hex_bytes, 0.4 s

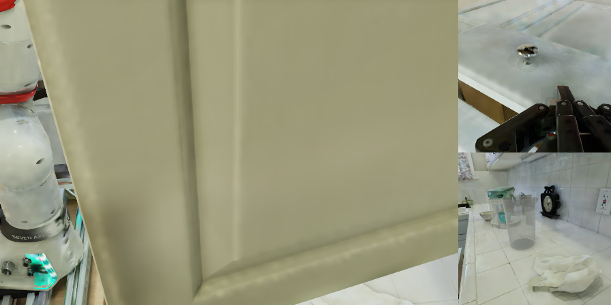R -157 917 860, 39 80 -46, -11 53 84, 0. Camera 829, 0 65 76, 100 0 0

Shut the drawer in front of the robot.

6D482F8B282A6C37EBFED
